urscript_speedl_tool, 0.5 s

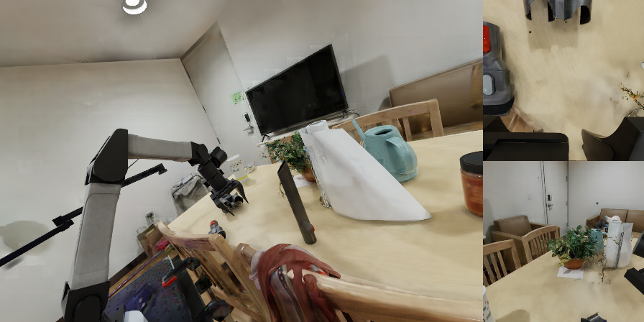R -133 288 586, 20 97 11, 91 -23 36, 64. Camera 394, -10 22 97, 92 40 0

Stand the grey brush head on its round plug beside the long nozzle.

speedl(in_tool([0.089, -0.097, -0.001, 0.15, 0.65, 0.24]), a=5)
rq_move(35)
